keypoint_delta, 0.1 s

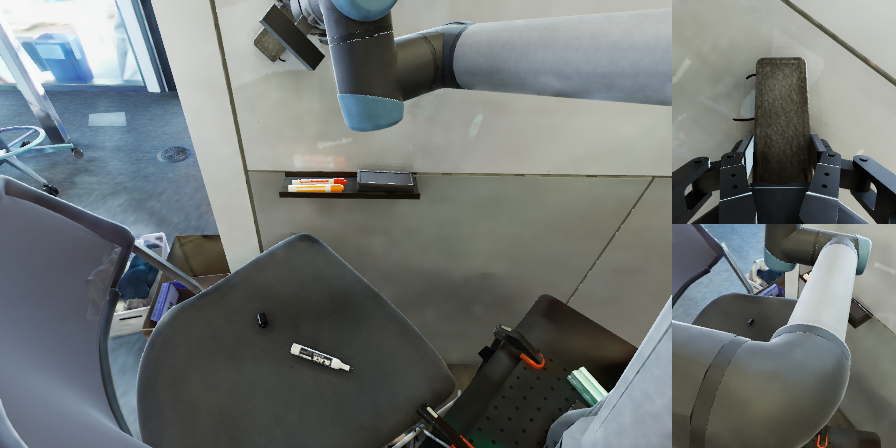R -64 180 701, -33 34 88, -70 -71 2, 47. Camera 648, 0 68 73, 100 0 0

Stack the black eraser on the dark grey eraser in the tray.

R500523501472472501528528500
